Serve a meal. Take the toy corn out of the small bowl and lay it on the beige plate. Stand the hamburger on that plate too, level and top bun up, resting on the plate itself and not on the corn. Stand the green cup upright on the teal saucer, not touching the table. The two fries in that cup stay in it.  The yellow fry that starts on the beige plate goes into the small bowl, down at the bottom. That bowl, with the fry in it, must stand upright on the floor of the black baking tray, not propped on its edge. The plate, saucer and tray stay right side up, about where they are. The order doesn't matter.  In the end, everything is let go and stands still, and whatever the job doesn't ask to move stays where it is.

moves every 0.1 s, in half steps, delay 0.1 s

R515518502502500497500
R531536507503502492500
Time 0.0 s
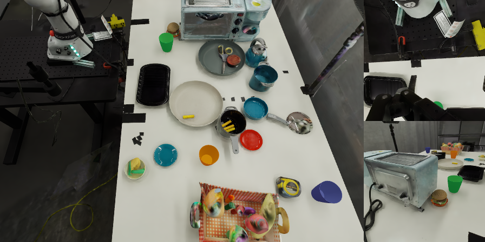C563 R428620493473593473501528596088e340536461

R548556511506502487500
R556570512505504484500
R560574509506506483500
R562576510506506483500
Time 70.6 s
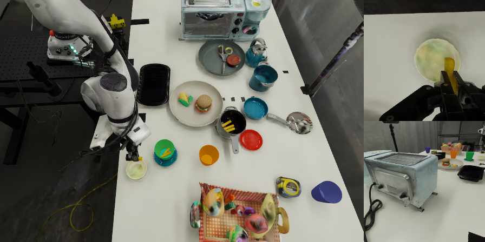C563 R457691307501596471495529595010e402562403

R505528461494494499490
R504528463494496499490
R506526464494496499490
R508526465494496499490
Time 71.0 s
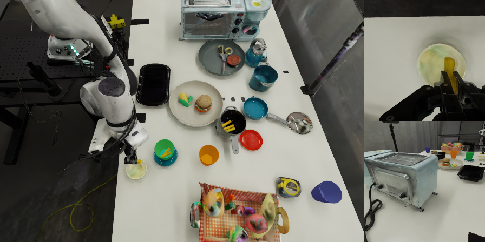C563 R455693305501596471495529595010e402564402

R508524465492494497490
R510520469492494497490
R512518472492494497490
R513514475494494499490
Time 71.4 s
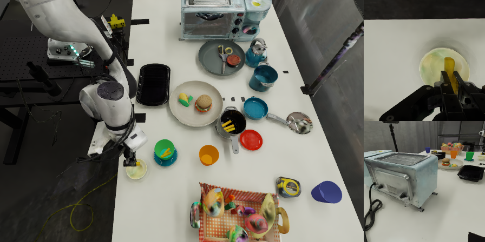C563 R455695304501596470495530595010e402565400

R515512476494496499490
R515510476494496499490
R514512478494496499490
R512512481494496499490
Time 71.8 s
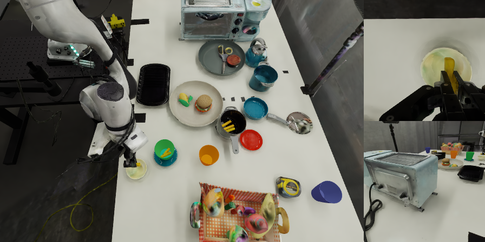C563 R455695303501595470495530595010e402566400

R507510485
R504506490
R500500496
R501496498
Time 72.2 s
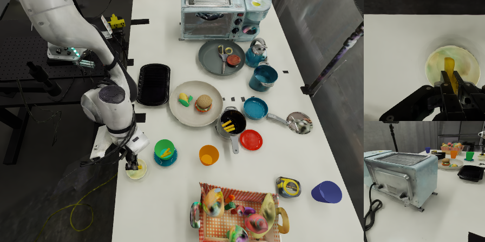C563 R456697300502595468493532594010e403568399

R499494502
R500496504
R499496506
R499498506
R499498506
R499498506
R499498506
R499498506
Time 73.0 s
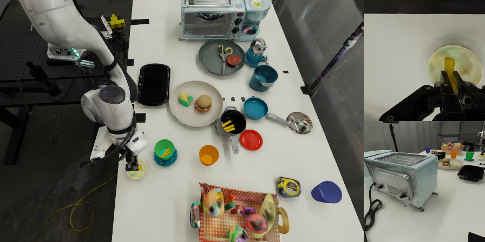C563 R456697300502595467493533594010e403568398

R499498506
R497498505
R497498505
R497498505
R497496505
R498496503
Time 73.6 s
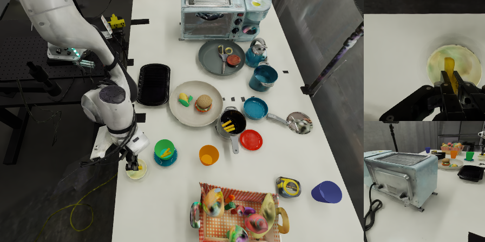C563 R457697300502595468493533594010e403568399

R499496502
hold
hold
hold
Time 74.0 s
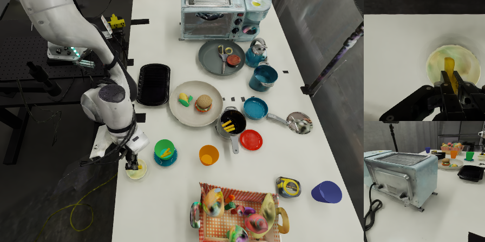C563 R456696301502595468493533594010e403568399

hold
R503520495
R507538493
R510550487
R515560483
R517554480
R518544476
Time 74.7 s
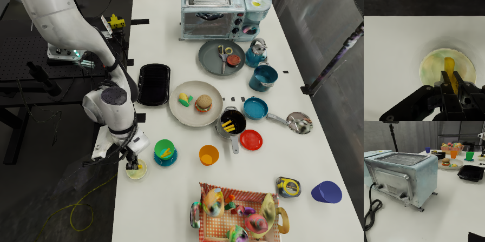C563 R456701302501595469493531595010e404570398

R516532475
R516524475
R515518476497498498518
R515516476497498498518
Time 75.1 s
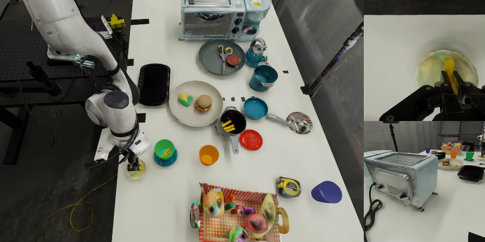C563 R456704302501595469493531595010e405572397

R515490479497498498517
R515466479497500498508
R512444489
R507428504
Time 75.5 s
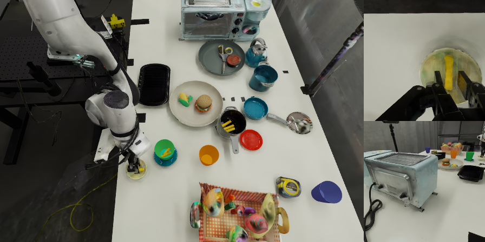C563 R457702300502595468493532594028e405571397

R500436531
R493454552
R490472562
R487486551
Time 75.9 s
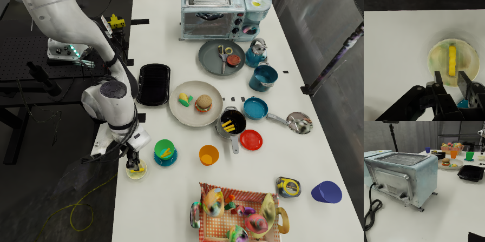C563 R458693302503594466494534594028e403566401

R488496542
R490504531
R491508525
R495508523
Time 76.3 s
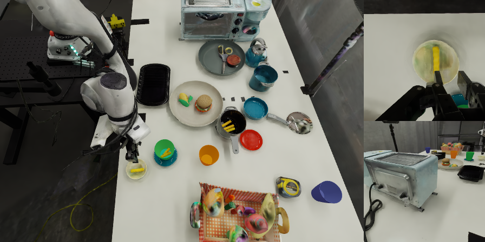C563 R456693309501595468494532595028e403562404

R497506520
R498506518
R501504517
R501502513
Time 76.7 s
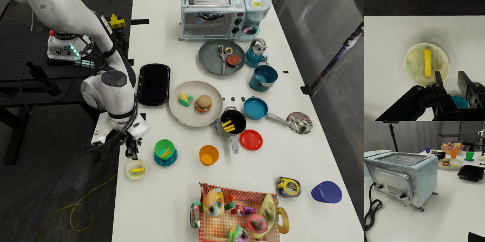C563 R455694312501595468494532595028e403561405

R503500507
R503498502
R504498498
R504498498
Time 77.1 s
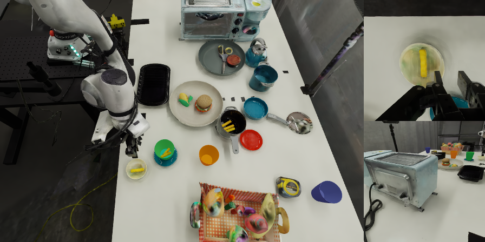C563 R455695314501595468494532595028e403560406

R504498498
R504500498
hold
hold
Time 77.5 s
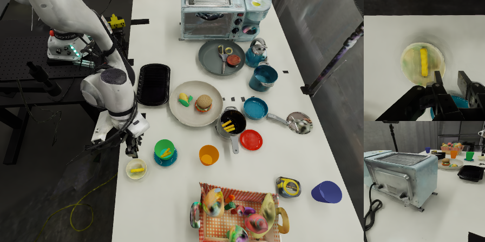C563 R456694313502595468494532594028e403560406

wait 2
R503518492
R504532486
R505542480
R508546476
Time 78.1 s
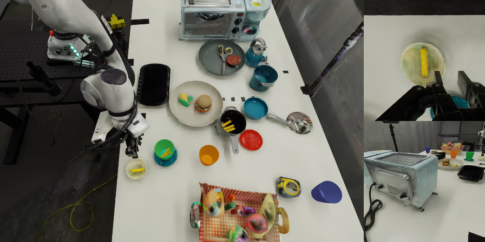C563 R455695313502595468494532594028e404561405

R510544473
R510540473
R510536473
R511534474
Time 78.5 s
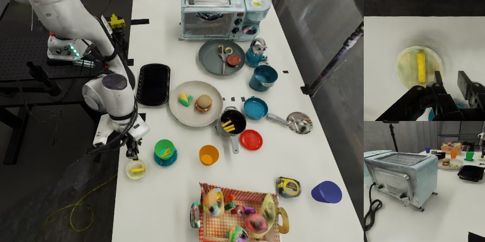C563 R455700313502595468493532595028e405564404

R511532474
R510532476
R510530476
R509524478
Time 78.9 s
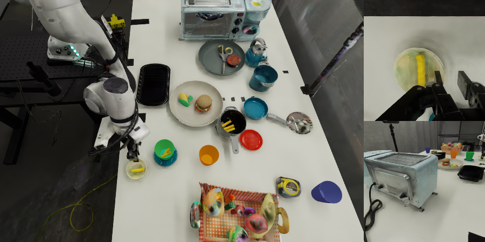C563 R455703312502595468493532595028e406566402

R510518480
R510514480
R509512482
R509512482
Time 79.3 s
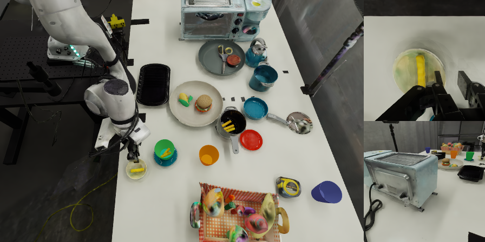C563 R455704311502595468493532595028e406567402

R508514484
R505512489
R501508494
hold
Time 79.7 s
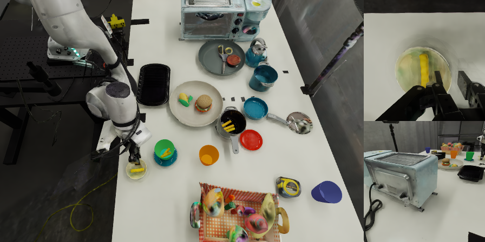C563 R456705309502595468493533594028e407569401

hold
R497494501
R497496501
R496496502
R498496503
R498496503
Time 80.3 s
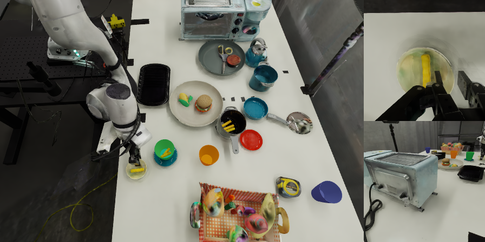C563 R456706309502594467494533594028e407570400

R500496504
R500496504
R500496504
R500496504
R500496504
R500498504
R499498506
R497500505
R497500505
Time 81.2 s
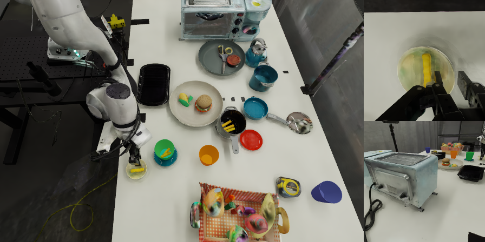C563 R457705308502594467494533594028e407570400

R497500505
R497500505502498501472
R498500503502498501472
R496500502500498500475
R497500501500498500486
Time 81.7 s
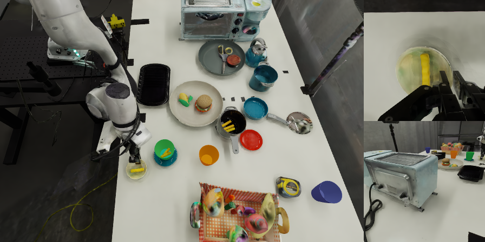C563 R456705309502595468494532594010e406569400

R497500501500498500495
R500500500500498500495
R501480498500498500495
R501458498
R501436498
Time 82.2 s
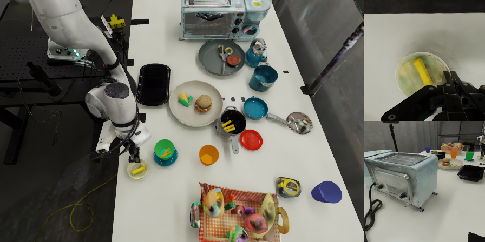C563 R456705309503595468493532594005e406568400

R499420502
R498438503
R496462507
R496488507
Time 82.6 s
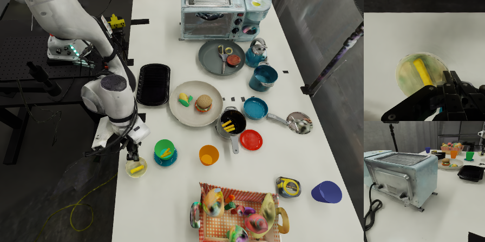C563 R457695308503594467493533594005e403563403

R496504507
R498508503
R502506501
R503502499
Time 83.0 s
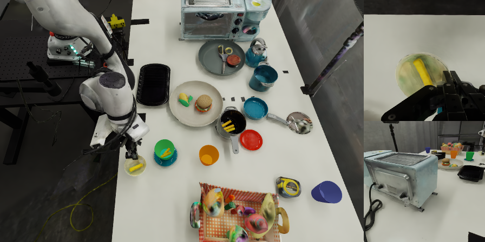C563 R456694309502595467493533594005e402562404

R504502498
R504502498
R502502497
R502502497
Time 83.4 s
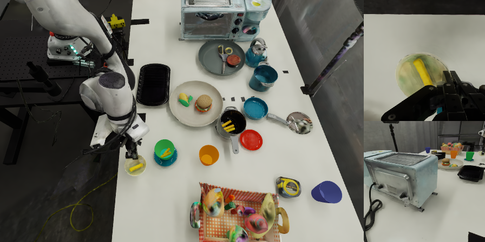C563 R456694310502595468493532594005e402562404

R502502497
R502502497
R502502497
R502502497
R502502497
R502502497
R502502497
R502502497
R502502497
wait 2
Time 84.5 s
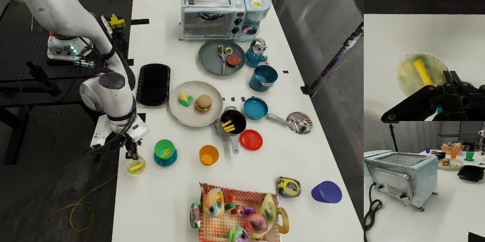C563 R456694309503595468493532594005e402562404

hold
hold
R501498524
R504498550
R505496579
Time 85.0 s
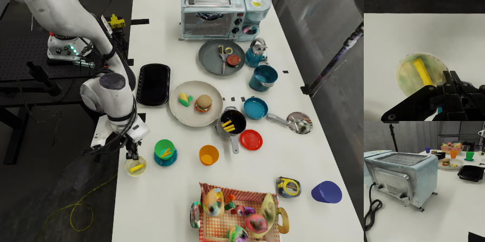C563 R456695309503595468493532594005e403562404

R503492601
R499484610
R495478614496504500495
R490474614495504497495
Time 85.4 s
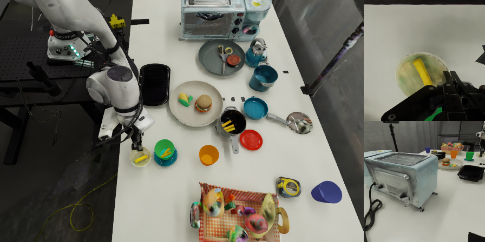C563 R459697321502595470491530595005e405560408

R490474614495504497495
R489476616496504495495
R489476616498504496495
R489476616498504496495
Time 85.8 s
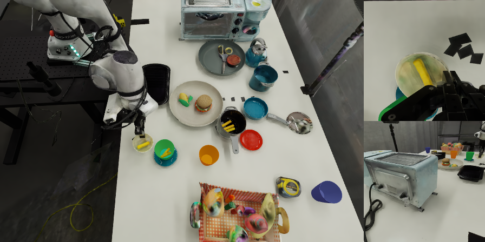C563 R460696335501595469491531595005e407555416

R490476614496504495495
R492476615496504495495
R492478615497504493495
R493480618500504493495
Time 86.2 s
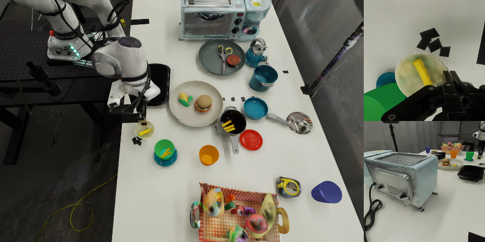C563 R461695349500595468490532594005e408550424

R494480616500504493495
R492480615500504493495
R494480616500504493495
R494480616500504493495
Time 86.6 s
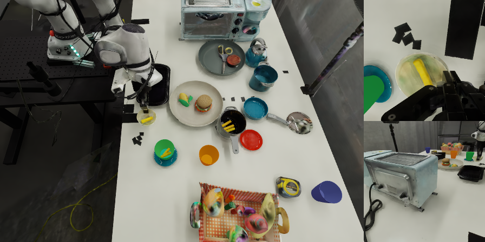C563 R462695363500595468490532594005e408547431

R494480616500504493495
R492480615500504493495
R489482616501506494495
R489482616501506494495
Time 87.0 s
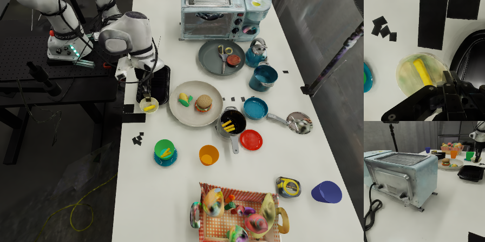C563 R464694377501594467490533594005e407544438

R486482614500506496495
R487484612500506496495
R484486608
R483488581
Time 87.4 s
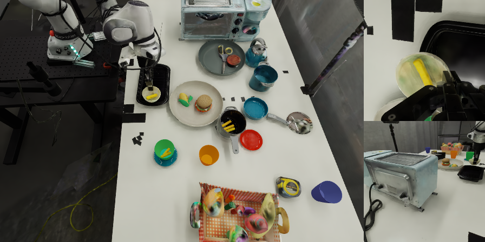C563 R465694392502595467491533594005e405542443

R482502567
R481514554
R482522548
R484524542
